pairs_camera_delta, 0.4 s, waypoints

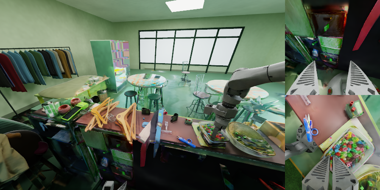R 450 267 629, 1 89 46, 74 -31 60, 9. L -176 592 661, 0 24 97, 100 1 0, 119. Base. Camera 597, 0 -89 -46

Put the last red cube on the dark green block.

R: position x=-5 y=-18 z=-12 rotation rx=-0.3 ry=-0.3 rz=+0.6 grip=-9 | L: position x=+0 y=+0 z=+0 | base forward=+0 left=+0 turn_left=+0.0
